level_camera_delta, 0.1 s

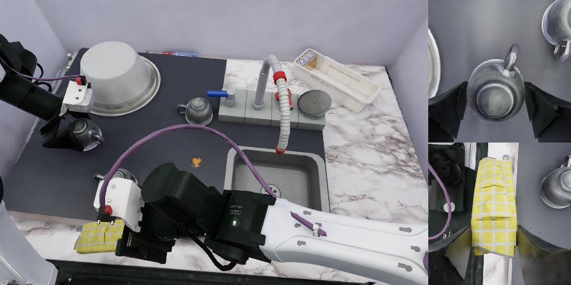R -145 517 122, -85 53 3, 4 1 100, 58. L -313 541 363, 61 79 1, 3 -1 -100, 71. Camera 695, 0 85 52, 100 0 0

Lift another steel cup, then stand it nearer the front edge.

R500500500500500500459 L499487493500500495459
